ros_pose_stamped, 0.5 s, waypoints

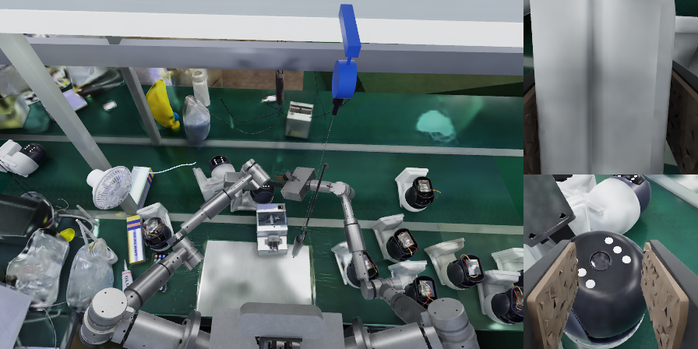R 637 0 212, 38 80 -47, 87 -48 -9, 31. L 633 164 125, 20 20 -96, 9 -98 -19, 40. Camera -103 36 1376, 55 2 -83, 4 -100 1
right_pose: {position: {x: 0.6369, y: -0.0004, z: 0.2115}, orientation: {x: -0.748, y: -0.417, z: -0.422, w: 0.297}}
right_gripper: {position: 0.0309}
left_pose: {position: {x: 0.6330, y: 0.1638, z: 0.1254}, orientation: {x: -0.989, y: -0.034, z: -0.103, w: 0.100}}
left_gripper: {position: 0.0402}

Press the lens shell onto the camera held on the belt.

right_pose: {position: {x: 0.6478, y: 0.0281, z: 0.1855}, orientation: {x: -0.747, y: -0.408, z: -0.427, w: 0.305}}
right_gripper: {position: 0.0290}
left_pose: {position: {x: 0.6312, y: 0.1639, z: 0.1202}, orientation: {x: -0.989, y: -0.049, z: -0.099, w: 0.101}}
left_gripper: {position: 0.0006}
